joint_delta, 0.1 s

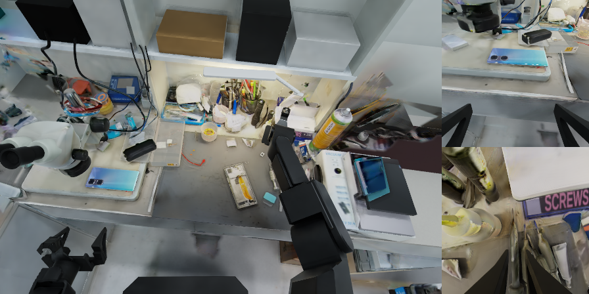R joints -48 25 39 -54 -44 -30 58, 744 -343 47, 48 -16 -86, -31 -95 1, 19. L joints -32 -6 7 126 10 -2 -27, 394 243 84, 93 -2 -37, -1 -100 2, 99. Torso joints 60. Base. Camera 270 -92 754, 52 -5 -85, 0 -100 6

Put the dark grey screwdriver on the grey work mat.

R500500500500500500500499
